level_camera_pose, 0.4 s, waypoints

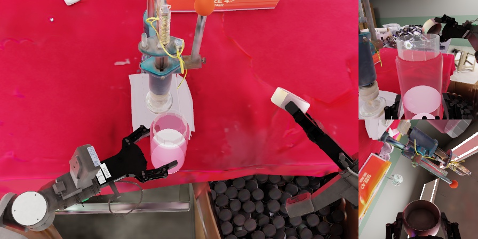R 253 750 298, -69 -12 71, -30 -85 -44, 65. L 21 841 245, 89 2 45, 45 -1 -89, 70. Camera 943, 6 94 34, 100 -6 0
R563687325431488571470415456065 L505710311589502545545499411070

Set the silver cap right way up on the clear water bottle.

R562681321426480564454446430024 L516709312592500538538500408028
